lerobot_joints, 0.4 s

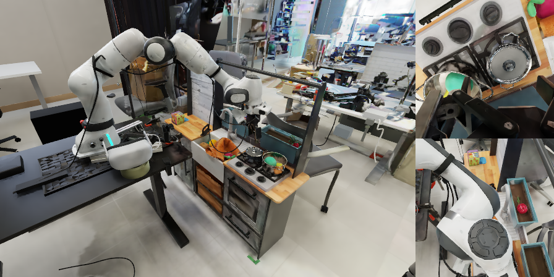R joints -25 57 -8 -76 12 140 -13, 656 -398 287, 12 -5 -99, 42 91 0, 89. Camera -124 -1055 890, 50 69 -52, 81 -59 0
{"j1.pos": -25.4, "j2.pos": 57.1, "j3.pos": -8.3, "j4.pos": -75.8, "j5.pos": 11.6, "j6.pos": 139.6, "j7.pos": -13.0, "grip.pos": 100}

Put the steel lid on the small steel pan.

{"j1.pos": -25.5, "j2.pos": 56.3, "j3.pos": -8.2, "j4.pos": -77.6, "j5.pos": 11.7, "j6.pos": 141.1, "j7.pos": -13.5, "grip.pos": 100}
